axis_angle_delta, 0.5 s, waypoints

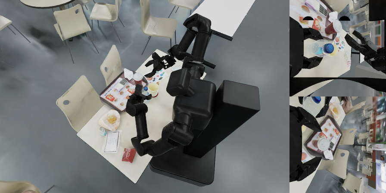R 373 -315 189, 75 19 -64, 24 -97 0, 107. L 301 -152 126, -17 -75 -64, -98 22 1, 66. Camera 92 585 1312, 15 -50 -85, -96 -29 0

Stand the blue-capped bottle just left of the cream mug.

right rotation: -0.20 -0.95 0.22 0.1; gripper: 10.8
left position: 0.0 -0.4 -1.4; rotation: 0.90 -0.36 0.26 0.4; gripper: 9.0
